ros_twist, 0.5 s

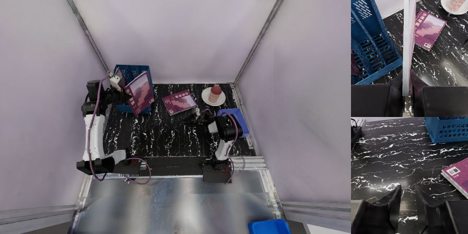R 279 -70 107, 5 100 -4, 100 -5 -4, 23. L 296 258 360, 77 -50 -39, -52 -85 6, 6. Camera -189 -31 975, 50 2 -86, 5 -100 1

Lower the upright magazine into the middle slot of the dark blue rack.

right_twist: {linear: {x: 0.000, y: 0.000, z: 0.000}, angular: {x: 0.00, y: 0.00, z: 0.00}}
right_gripper: {position: 0.023}
left_twist: {linear: {x: 0.010, y: 0.070, z: -0.021}, angular: {x: 0.02, y: -0.01, z: 0.49}}
left_gripper: {position: 0.000}
